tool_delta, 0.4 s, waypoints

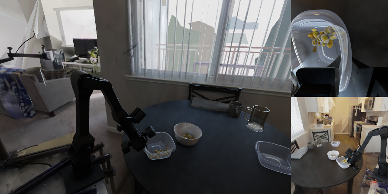R -2 572 623, 48 87 12, -84 50 -22, 11. Camera 617, 0 41 91, 100 0 0

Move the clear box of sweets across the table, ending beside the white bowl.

R452426423501499500496
